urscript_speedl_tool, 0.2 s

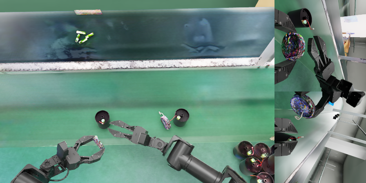R -126 1083 404, -92 16 36, 31 -28 91, 21. L -182 1095 322, 72 40 56, 64 -7 -77, 75. Camera 1210, 0 88 48, 100 0 0

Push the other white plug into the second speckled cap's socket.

speedl(in_tool([-0.005, 0.002, 0.036, 0.00, 0.00, 0.00]), a=5) # right
rq_move(207) # right
speedl(in_tool([0.000, 0.000, 0.000, 0.00, 0.00, 0.00]), a=5) # left
rq_move(112) # left
